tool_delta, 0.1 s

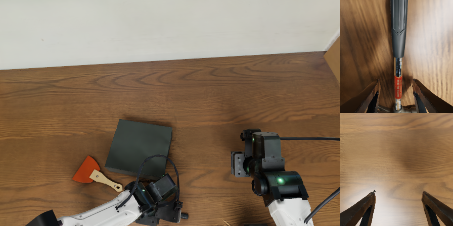R 226 714 211, -1 87 49, 100 0 3, 60. L -59 851 73, 10 99 -2, -18 0 -98, 40. Camera 870, 0 89 46, 100 0 0

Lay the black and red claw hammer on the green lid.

R500500500500500500501 L497502501499499499501
